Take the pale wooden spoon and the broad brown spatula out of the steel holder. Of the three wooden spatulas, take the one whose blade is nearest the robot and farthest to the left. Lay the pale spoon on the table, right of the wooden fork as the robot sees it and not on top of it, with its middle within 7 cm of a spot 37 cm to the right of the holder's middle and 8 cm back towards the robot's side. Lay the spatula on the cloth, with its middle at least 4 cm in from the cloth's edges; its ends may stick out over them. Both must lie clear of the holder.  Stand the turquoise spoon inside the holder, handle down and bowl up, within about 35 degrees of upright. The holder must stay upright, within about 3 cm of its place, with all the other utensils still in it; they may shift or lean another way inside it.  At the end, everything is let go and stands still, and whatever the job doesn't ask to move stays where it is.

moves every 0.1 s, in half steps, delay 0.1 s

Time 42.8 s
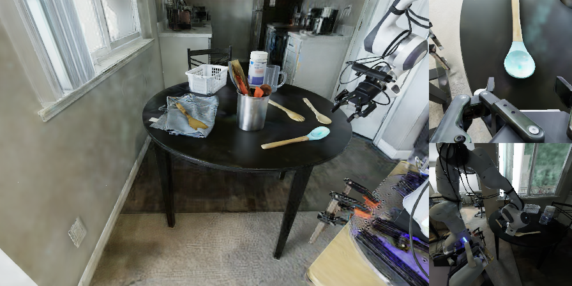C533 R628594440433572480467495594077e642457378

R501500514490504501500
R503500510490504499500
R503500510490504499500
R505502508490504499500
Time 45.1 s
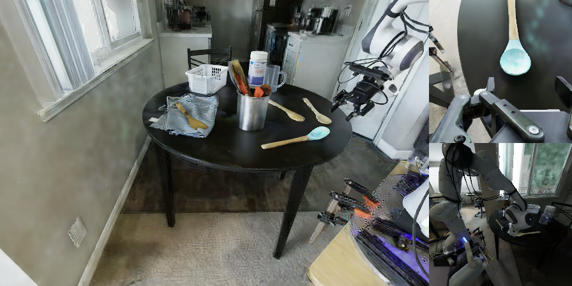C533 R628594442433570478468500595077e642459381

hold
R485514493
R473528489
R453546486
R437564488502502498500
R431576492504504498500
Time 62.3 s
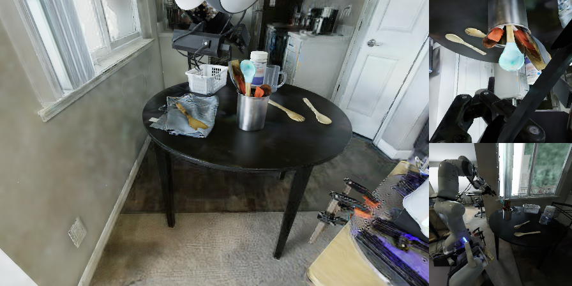C533 R515528419544561566418497557076e597457350

done
